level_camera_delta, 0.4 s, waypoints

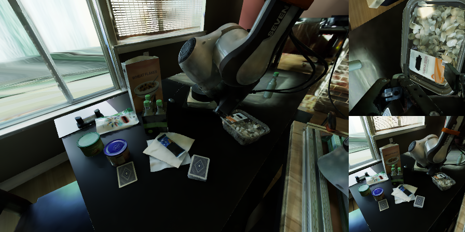R 243 325 470, 63 74 24, -65 67 -36, 55. Camera 463, -2 59 81, 100 4 0

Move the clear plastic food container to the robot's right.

R464508468510506496499
